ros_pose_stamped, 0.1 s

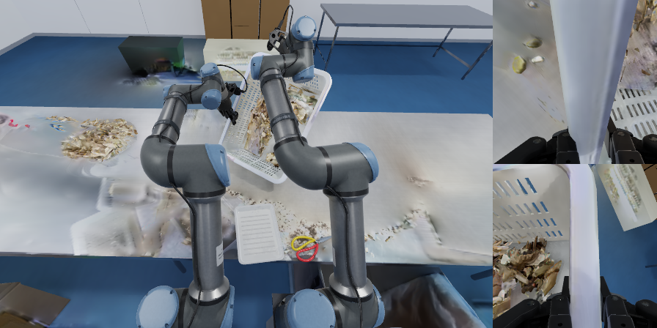R 944 -174 477, 73 11 -68, 65 -43 62, 25. L 823 58 220, 14 -26 -96, -66 -75 10, 25. Camera -67 -30 923, 65 1 -76, 2 -100 1
right_pose: {position: {x: 0.9437, y: -0.1744, z: 0.4773}, orientation: {x: 0.765, y: 0.505, z: 0.363, w: 0.168}}
right_gripper: {position: 0.0247}
left_pose: {position: {x: 0.8229, y: 0.0580, z: 0.2204}, orientation: {x: 0.928, y: -0.342, z: 0.111, w: 0.097}}
left_gripper: {position: 0.0248}

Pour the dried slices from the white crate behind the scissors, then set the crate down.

right_pose: {position: {x: 0.9454, y: -0.1867, z: 0.4879}, orientation: {x: 0.751, y: 0.513, z: 0.376, w: 0.178}}
right_gripper: {position: 0.0000}
left_pose: {position: {x: 0.8227, y: 0.0413, z: 0.2209}, orientation: {x: 0.930, y: -0.329, z: 0.126, w: 0.099}}
left_gripper: {position: 0.0004}
